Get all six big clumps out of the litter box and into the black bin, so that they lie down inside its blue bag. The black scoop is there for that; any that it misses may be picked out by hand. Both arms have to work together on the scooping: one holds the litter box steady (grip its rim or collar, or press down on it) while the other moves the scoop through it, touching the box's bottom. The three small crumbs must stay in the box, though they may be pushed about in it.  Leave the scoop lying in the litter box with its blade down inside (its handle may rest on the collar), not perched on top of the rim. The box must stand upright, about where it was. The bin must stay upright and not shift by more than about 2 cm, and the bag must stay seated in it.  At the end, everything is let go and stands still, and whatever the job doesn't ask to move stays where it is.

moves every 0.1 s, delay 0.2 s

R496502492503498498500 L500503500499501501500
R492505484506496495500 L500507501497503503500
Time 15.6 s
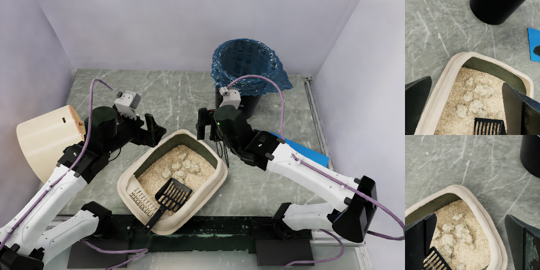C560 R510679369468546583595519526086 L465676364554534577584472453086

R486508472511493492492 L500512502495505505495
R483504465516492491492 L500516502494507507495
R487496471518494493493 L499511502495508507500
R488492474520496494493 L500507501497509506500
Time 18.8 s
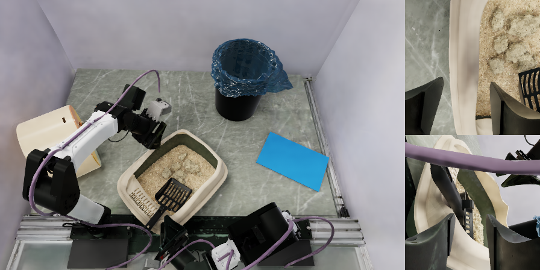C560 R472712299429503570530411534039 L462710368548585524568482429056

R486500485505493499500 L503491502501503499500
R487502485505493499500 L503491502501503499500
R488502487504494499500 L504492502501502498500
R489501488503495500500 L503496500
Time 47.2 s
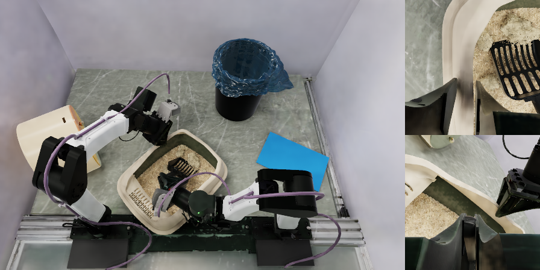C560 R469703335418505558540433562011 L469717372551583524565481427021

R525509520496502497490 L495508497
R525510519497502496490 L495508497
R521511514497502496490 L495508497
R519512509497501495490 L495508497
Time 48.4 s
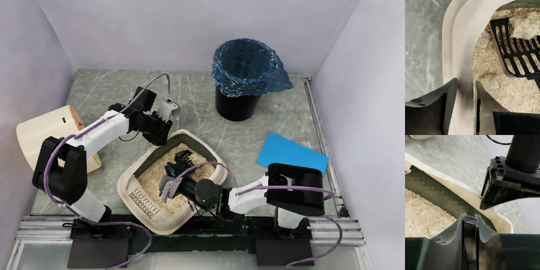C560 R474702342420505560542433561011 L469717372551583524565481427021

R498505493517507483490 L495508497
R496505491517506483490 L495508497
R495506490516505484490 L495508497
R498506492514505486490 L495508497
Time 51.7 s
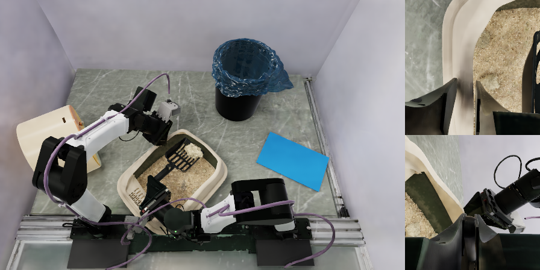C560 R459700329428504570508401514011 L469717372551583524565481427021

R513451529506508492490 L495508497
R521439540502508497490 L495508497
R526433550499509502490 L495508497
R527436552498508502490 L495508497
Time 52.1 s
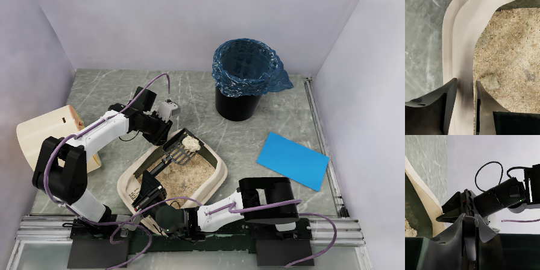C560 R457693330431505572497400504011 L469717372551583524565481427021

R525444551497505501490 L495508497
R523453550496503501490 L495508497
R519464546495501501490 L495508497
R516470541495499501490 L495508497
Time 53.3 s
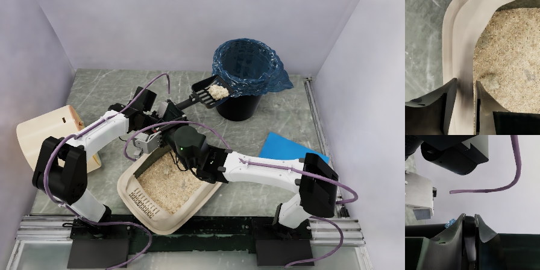C560 R478659373447506585505401510011 L469717372551583524565481427021

R515473532496499508490 L496508497
R513475526497499507490 L495508497
R515478528497499508490 L495508497
R514483529496499507490 L495508497
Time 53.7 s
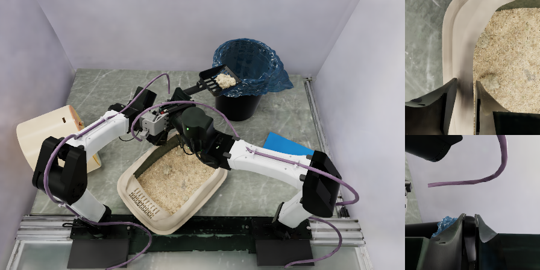C560 R483653382450506586510401512011 L469717372551583524565481427021

R516483535495499508490 L495508497
R512484529496499508490 L495508497
R512489531495500508490 L495508497
R511495531494500507490 L495508497
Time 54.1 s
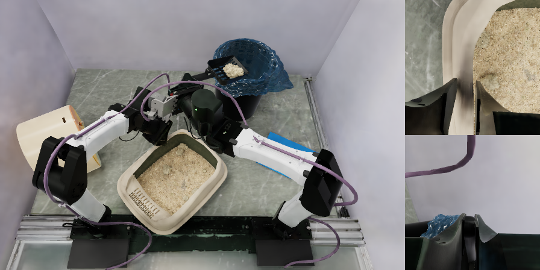C560 R490647392453504588516402514011 L469717372551583524565481427021

R512494536493500508490 L495508497
R511493530495500507490 L495508497
R515494532495501509490 L495508497
R515496532494501510490 L495508497
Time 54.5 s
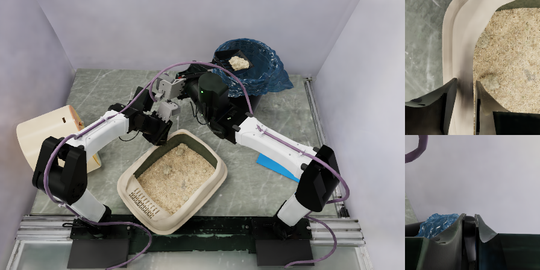C560 R494646400455505589522404516011 L469717372551583524565481427021

R516497537493501511490 L495508497
R512497530494501510490 L496508497
R517500530494502512490 L495508497
R517502530493503514490 L495508497
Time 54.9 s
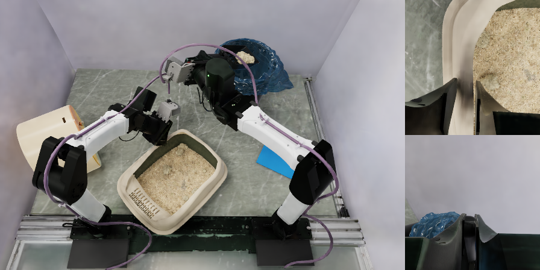C560 R501644413460505591531407519011 L469717372551583524565481427021

R516501531493503515490 L495508497
R518503533492504519490 L495508497
R522505532491506522490 L495508497
R521509527490505526490 L495508497
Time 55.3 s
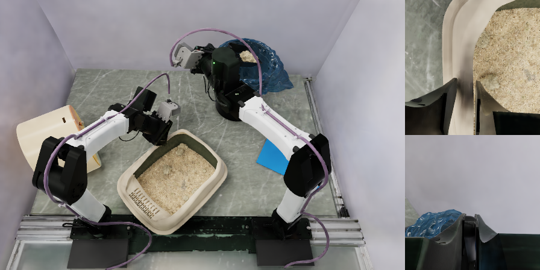C560 R506645420463506593539411522011 L469717372551583524565481427021

R519512523489504528490 L495508497
R520514517489502530490 L495508497
R521513515489501531490 L495508497
R524512514490500532490 L496508497
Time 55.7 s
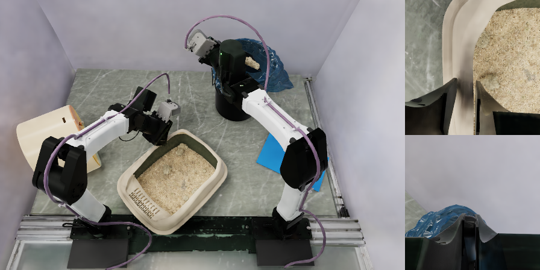C560 R515650430471508595560424525011 L469717372551583524565481427021

R527514513490500532490 L495508497
R528516512490499532490 L495508497
R529515511490498533490 L495508497
R528509510491497533490 L495508497
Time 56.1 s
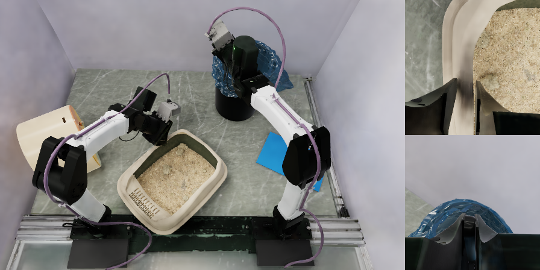C560 R525654435473509596579446528011 L469717372551583524565481427021

R527504509492497533490 L495508497
R524500507492496533490 L495508497
R521500506492496533490 L495508497
R520500505492496533490 L495508497
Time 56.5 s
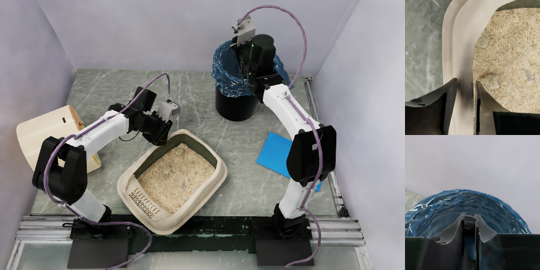C560 R536658439473510596592472529011 L469717372551583524565481427021

R520500506492496533490 L495508497
R521499507491496533490 L496508497
R520499507491496531490 L496508497
R513500506493496525490 L495508497
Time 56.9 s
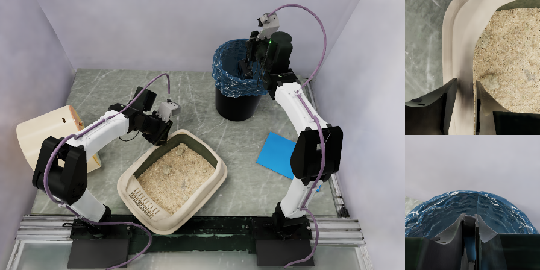C560 R545657441472508596596501528011 L469717372551583524565481427021

R509495505495496522490 L495508497
R507489504497497519490 L495508497
R507486504498497518490 L495508497
R507486505499497516490 L495508497
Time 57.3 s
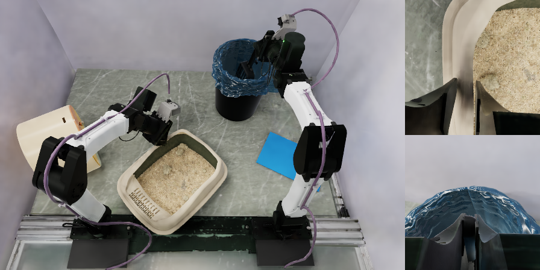C560 R553660443471510595593525526011 L469717372551583524565481427021

R508488504499497514490 L495508497
R509490505499498512490 L495508497
R508490504499498512490 L495508497
R507489504499498512490 L495508497
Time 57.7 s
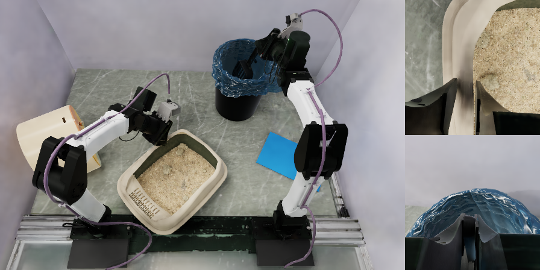C560 R554659444469509595590536526011 L469717372551583524565481427021

R505489503500498510490 L495508497
R504489502501498507490 L495508497
R502490502502498505490 L496508497
R501490502502498503490 L495508497
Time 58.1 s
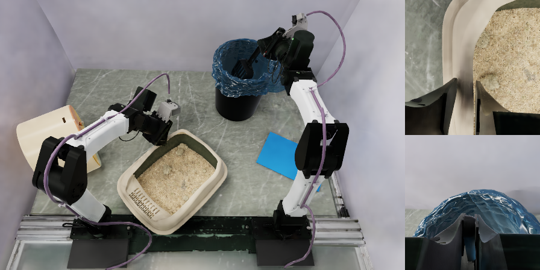C560 R557659445469509595586545524011 L469717372551583524565481427021

R501490502502498503490 L495508497
R501491502502498502490 L495508497
R501492501502499502490 L496508497
R501494501 L495508497
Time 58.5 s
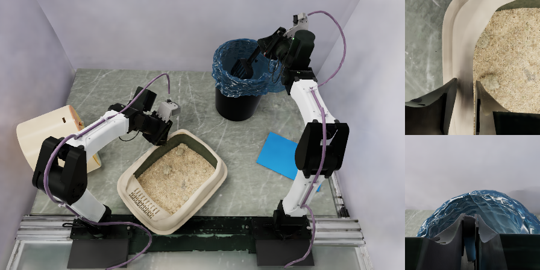C560 R556658445468508594585547525011 L469717372551583524565481427021

R500497500 L495508497
L495508497
L495508497
L495508497
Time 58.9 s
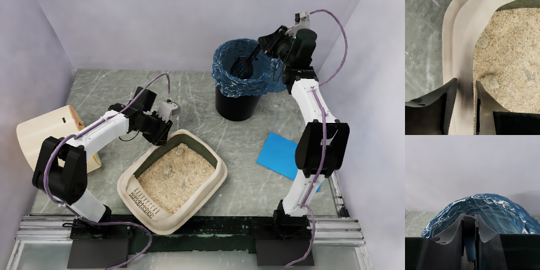C560 R557657445467506594584548526011 L469717372551583524565481427021

L495508497
R496490497502499497490 L495508497
R492480494505498493490 L495508497
R483461487510496488490 L495508497
R476448480514495482490 L496508497
R465438471516493479490 L496508497
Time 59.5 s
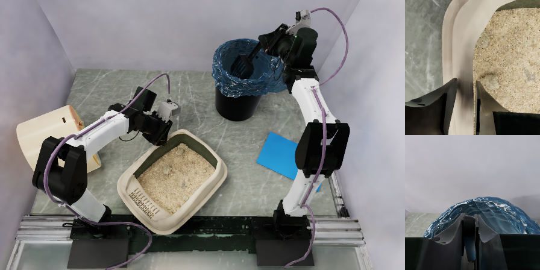C560 R557654445467504594585546528011 L469717372551583524565481427021

R458429463519492477490 L495508497
R469442467515495482490 L495508497
R472445465515496482490 L495508497
R472451464514496481490 L495508497
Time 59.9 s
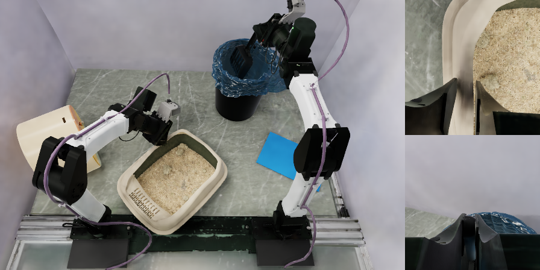C560 R547639441460496592588527539011 L469717372551583524565481427021

R464454458514496479490 L495508497
R458452450516495478490 L495508497
R463459447514496481490 L495508497
R471466449512498483490 L495508497
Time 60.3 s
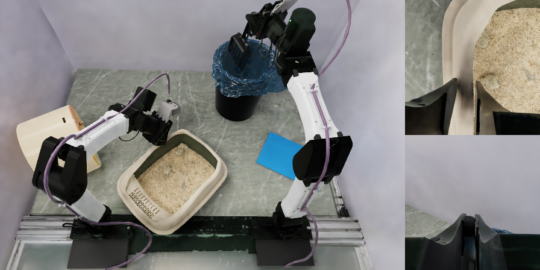C560 R537624433452490587587507548011 L469717372551583524565481427021

R478475454509500485490 L495508497
R487487468505501488490 L496508497
R485496469503501489490 L496508497
R484500467502501490490 L495508497
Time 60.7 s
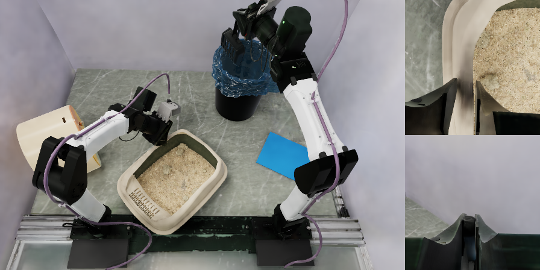C560 R526613420445485582584489554011 L469717372551583524565481427021

R479502459502500489490 L495508497
R484503465502500491490 L495508497
R486511466501501491490 L495508497
R486519469499501491490 L495508497
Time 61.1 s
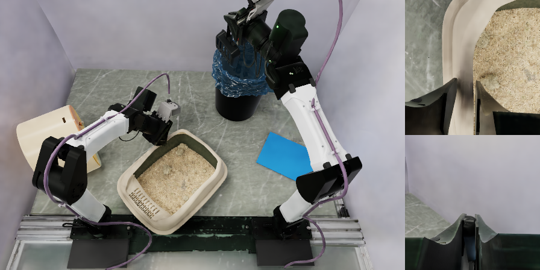C560 R517610410441485579580479556011 L469717372551583524565481427021

R480527466497501489490 L495508497
R483523471498501491490 L495508497
R486523470498501491490 L496508497
R488526470499501491490 L496508497
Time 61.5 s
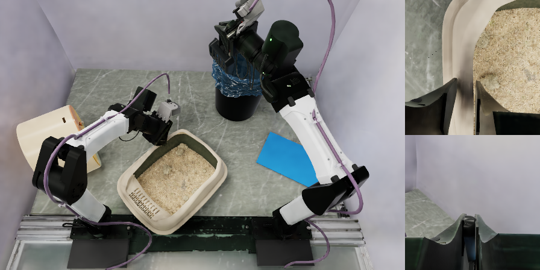C560 R510611399437487576577474559011 L469717372551583524565481427021

R484529466499501490490 L495508497
R487526472499501491490 L495508497
R488525473499501491490 L495508497
R490527473499501491490 L495508497
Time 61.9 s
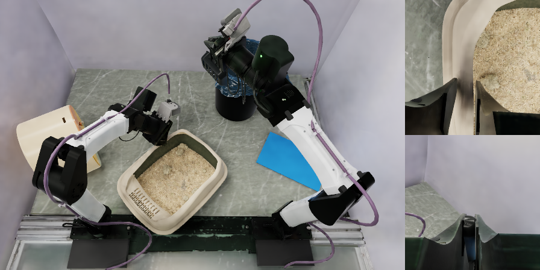C560 R504615390434490574573470561011 L469717372551583524565481427021

R485532467499500490490 L495508497
R489528472499500492490 L496508497
R490527472500501492490 L496508497
R491527472501501492490 L495508497
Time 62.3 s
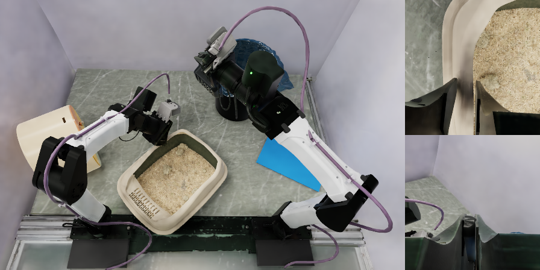C560 R497620381430494571569466564011 L469717372551583524565481427021

R487530467501500492490 L495508497
R490524473501500493490 L495508497
R491522474502501494490 L495508497
R491522474502501494490 L495508497
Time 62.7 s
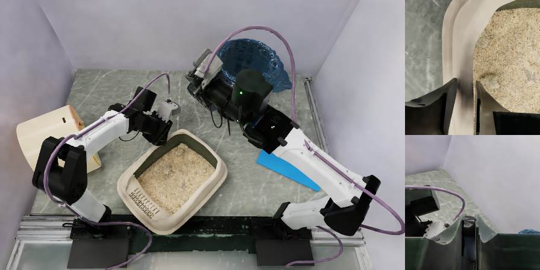C560 R492626372428498569565463567011 L469717372551583524565481427021

R488527467502500493490 L496508497
R492523474502500494490 L496508497
R492523475502501494490 L495508497
R491524475503501495490 L495508497
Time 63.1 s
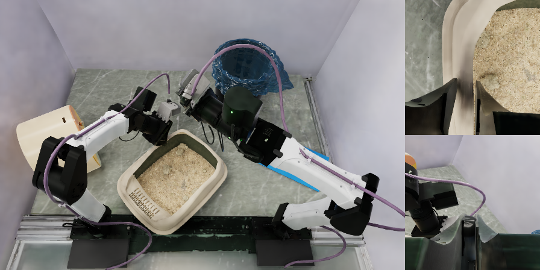C560 R485632362424501565559460570011 L469717372551583524565481427021

R487527468503500495490 L495508497
R491523474502500495490 L495508497
R491522477503500495490 L495508497
R490522477503501496490 L495508497
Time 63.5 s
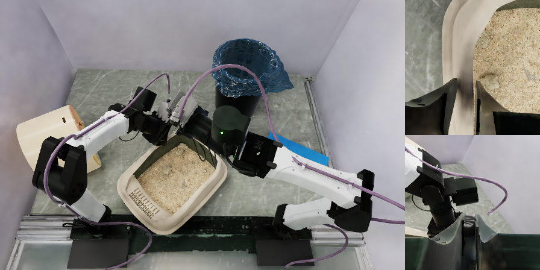C560 R480637354422503563556457571011 L469717372551583524565481427021

R485529470503499495490 L496508497
R487529475502499494490 L496508497
R486530478502500494490 L495508497
R485531479503500494490 L495508497
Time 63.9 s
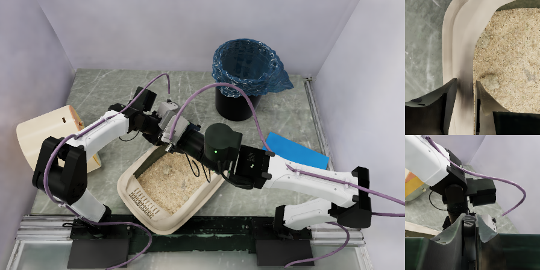C560 R475642343419503559552455573011 L469717372551583524565481427021

R481536472503499493490 L495508497
R485533476503499493490 L495508497
R485533478503500493490 L495508497
R485532478503500494490 L495508497
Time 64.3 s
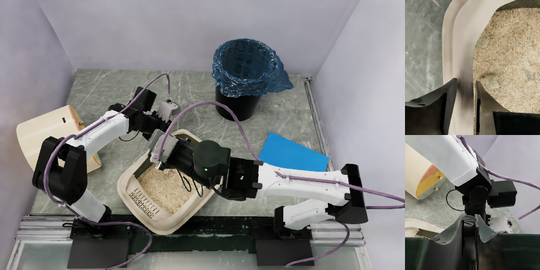C560 R468647335417504555548454575011 L469717372551583524565481427021

R481535473503499495490 L496508497
R486533479503499494490 L496508497
R487538485502499495490 L495508497
R487541491501499497490 L495508497
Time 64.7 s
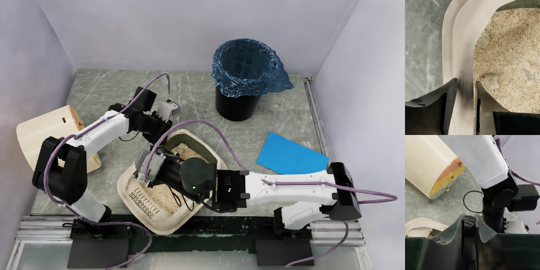C560 R461653328415505552544452576011 L469717372551583524565481427021

R487541492500498498490 L495508497
R485548495499497498490 L495508497
R486549498497496499490 L495508497
R487546500496495501490 L495508497
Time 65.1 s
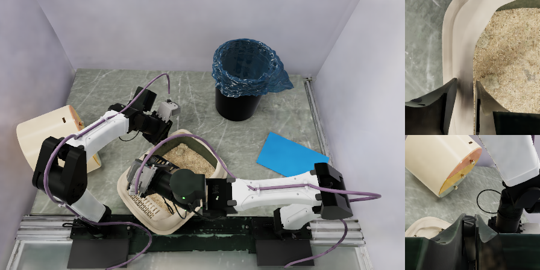C560 R456662326414507551542451576011 L469717372551583524565481427021

R489549502496496501490 L496508497
R492550503496496502490 L496508497
R495547501497497502490 L495508497
R498548499497497501490 L495508497
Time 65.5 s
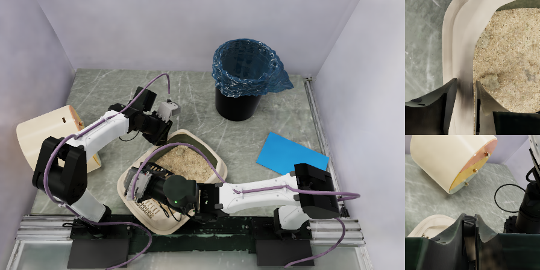C560 R452675326412508548539453579011 L469717372551583524565481427021

R501547498 L495508497
R503535498 L496508497
R504532499500500501490 L496508497
R504528499 L495508497
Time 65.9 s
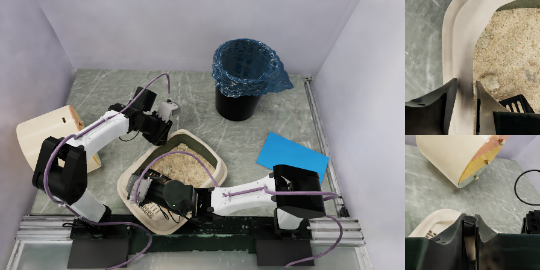C560 R450687326411508545537455581011 L469717372551583524565481427021

R503527497504502498490 L495508497
R502529495508503494490 L495508497
R499530496514505490490 L495508497
R497533495519508487490 L496508497
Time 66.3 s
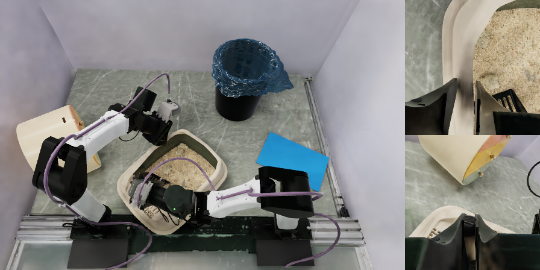C560 R449695326411506545538455581011 L469717372551583524565481427021

R498537502521510484490 L496508497
R502540510521512483490 L495508497
R512537522517513484490 L495508497
R518533529514513486490 L495508497
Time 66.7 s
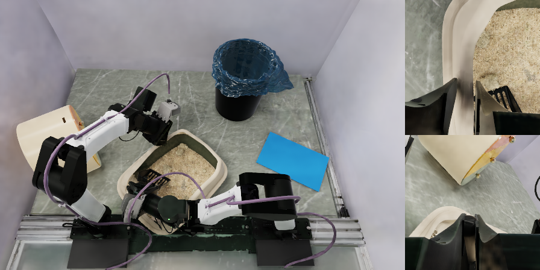C560 R445700324413504548537441571011 L469717372551583524566481427021

R525526534509512488490 L495508497
R530521537506511490490 L495508497
R537518537504508492490 L496508497
R541515532502504493490 L496508497
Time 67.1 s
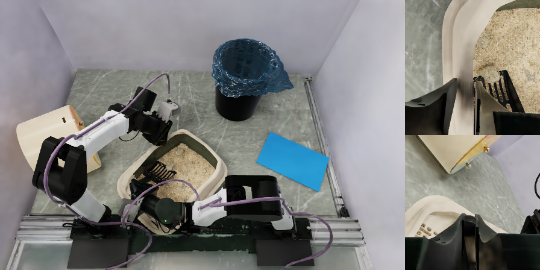C560 R446706330417504555536429560011 L469717372551583524566481427021

R540511524500501495490 L495508497
R538508519499499496490 L495508497
R533506515498498498490 L495508497
R531505512498497498490 L496508497
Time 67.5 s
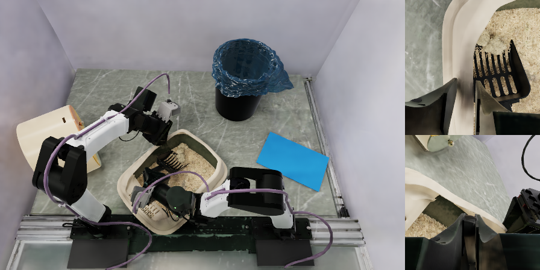C560 R455708341420505560537425555011 L469717372551583524566481427021

R528505510497497499490 L495508497
R527505509497497499490 L495508497
R522505505497498498490 L495508497
R518506502498498498490 L496508497
